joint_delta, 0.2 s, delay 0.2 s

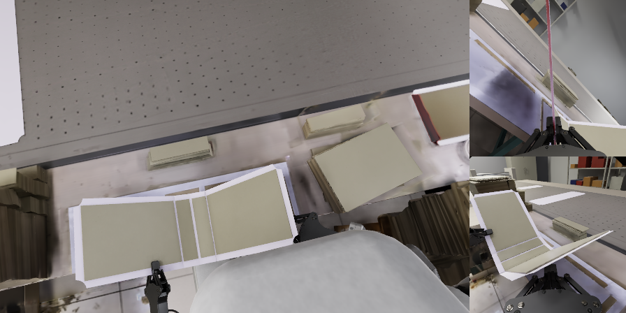R joints -59 23 -1 -118 10 -29 41, 179 -73 125, 56 82 -6, 83 -56 0, 0. L joints 70 12 5 -103 -75 -39 -48, 157 243 62, 100 -3 0, -2 -63 77, 2. Camera 128 52 840, 31 -7 -95, -22 -98 0

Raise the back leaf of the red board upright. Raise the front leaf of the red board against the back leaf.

R516505459430467575508500 L513538461478591475554498
